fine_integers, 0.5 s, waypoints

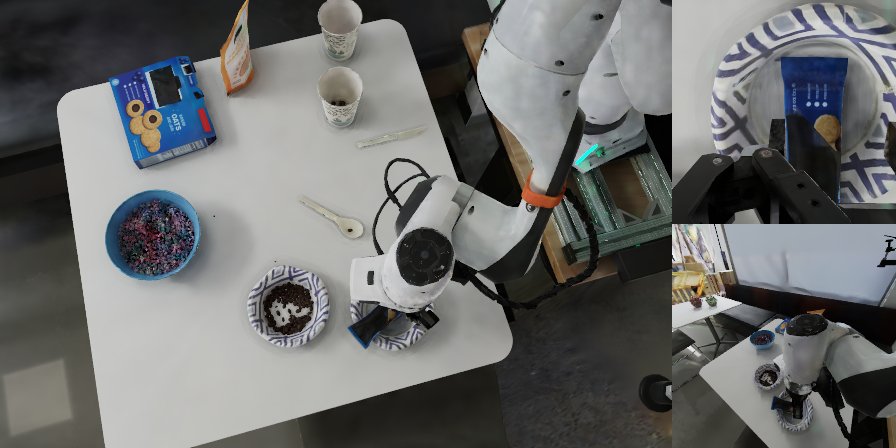R 440 251 81, 0 -1 -100, -45 89 0, 59. Camera 590 391 1126, -7 -28 -96, -97 26 0
44029,25136,8085,7317,-30512,74,5909

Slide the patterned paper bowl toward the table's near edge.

44264,24530,2042,7471,-30511,-31,5907
